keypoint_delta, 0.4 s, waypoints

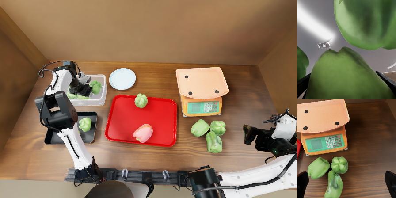R 413 534 162, 9 64 76, 99 1 -12, 95. L -395 780 457, 1 100 9, 98 1 -20, 71. Camera 845, 0 88 48, 100 0 0

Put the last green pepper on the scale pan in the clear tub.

R500500500495500501504500500 L494516505498498496509503491
